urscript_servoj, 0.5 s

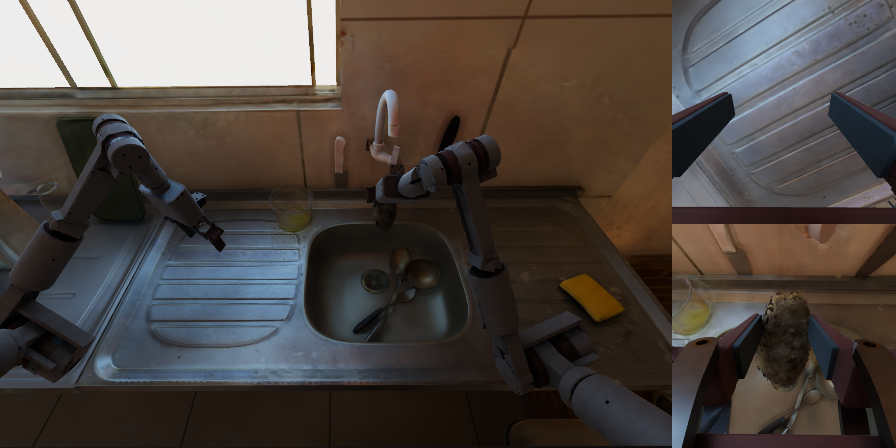R joints 142 -98 -111 -95 -2 105 21, 667 -110 161, 68 4 -73, 2 -100 -3, 41. L joints -127 -73 126 -114 -38 119 -22, 591 298 103, 18 -9 -98, -48 -88 -1, 78. Torso joints 626. Base. Head 0 46. Camera 113 0 648, 70 1 -72, 0 -100 -1
servoj([2.4732, -1.7102, -1.9299, -1.6555, -0.0398, 1.8315, 0.3714]) # right
rq_move(120) # right
servoj([-2.2244, -1.2807, 2.2025, -1.9826, -0.6654, 2.0704, -0.3926]) # left
rq_move(0) # left
set_torso([0.626])
set_base([0.000, 0.000, 0.0000])
set_head([-0.0001, 0.7985])

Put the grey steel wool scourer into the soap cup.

servoj([2.4638, -1.7270, -1.9421, -1.6723, -0.0408, 1.8112, 0.3826]) # right
rq_move(255) # right
set_base([0.000, 0.000, -0.0003])
